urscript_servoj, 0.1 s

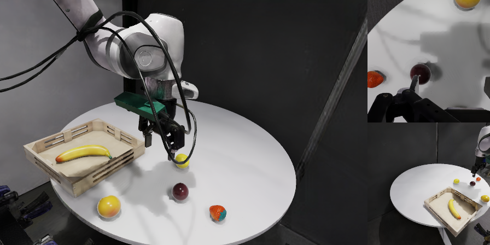R joints -15 12 -1 -130 -6 140 -7, 503 -160 162, -5 -6 -100, 7 100 -7, 83. Camera 107 -479 532, 75 48 -46, 58 -80 12
servoj([-0.2620, 0.2045, -0.0219, -2.2725, -0.1101, 2.4422, -0.1135])
rq_move(2)

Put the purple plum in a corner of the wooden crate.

servoj([-0.3451, 0.4161, -0.0227, -2.1002, -0.0394, 2.5002, -0.2502])
